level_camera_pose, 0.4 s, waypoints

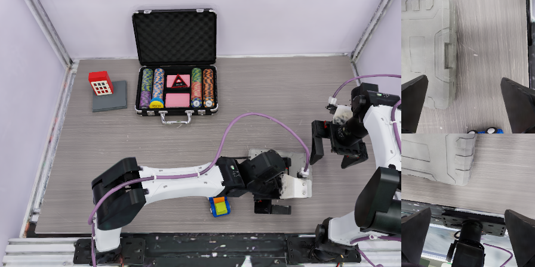R 341 829 376, -21 98 6, 98 21 -3, 91. L 188 856 303, 70 71 11, -8 22 -97, 92. Camera 971, -2 87 49, 100 2 0
R585707344479598506598521497091 L547714326570571511492522403092

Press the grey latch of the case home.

done
